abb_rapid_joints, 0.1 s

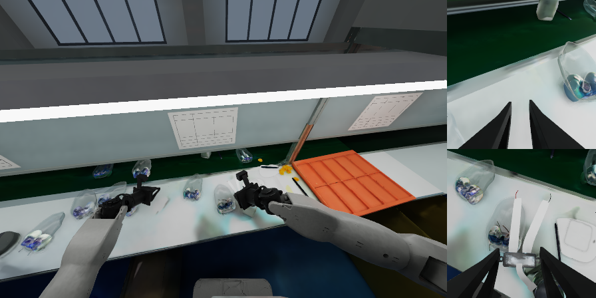R joints -32 -47 63 127 -88 -42 -52, 453 -16 155, 52 38 -77, 54 -84 -5, 52. L joints -20 35 14 -107 29 39 25, 508 414 86, 73 -32 -60, -31 -94 12, 22. Torso joints -310. Base. Camera 158 60 728, 71 0 -70, 0 -100 0
T_ROB_R: MoveAbsJ [-32.4,-46.5,63.4,126.8,-88.4,-41.8,-52.1], vmax, fine, tool0;
T_ROB_R: g_MoveTo 52.2;
T_ROB_L: MoveAbsJ [-20.0,35.2,14.2,-106.8,28.5,38.6,25.4], vmax, fine, tool0;
T_ROB_L: g_MoveTo 22.4;
Set_torso [-310.0];
Set_base [0.0,0.0,0.0];

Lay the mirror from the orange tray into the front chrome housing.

T_ROB_R: MoveAbsJ [-32.5,-42.9,64.6,126.7,-88.1,-41.7,-53.9], vmax, fine, tool0;
T_ROB_R: g_MoveTo 37.3;
T_ROB_L: MoveAbsJ [-20.7,34.3,12.9,-109.6,28.5,40.1,24.8], vmax, fine, tool0;
T_ROB_L: g_MoveTo 23.2;
